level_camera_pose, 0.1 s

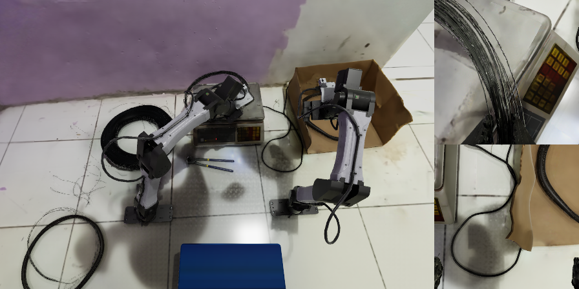R 365 681 487, -1 88 48, 100 -1 5, 94. L 81 758 555, 40 80 45, 53 20 -82, 15. Camera 992, 0 89 46, 100 0 0
R591670372499588548600499505094 L520689389540580545553520418015

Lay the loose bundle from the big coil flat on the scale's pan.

L526693393531582547554526420000
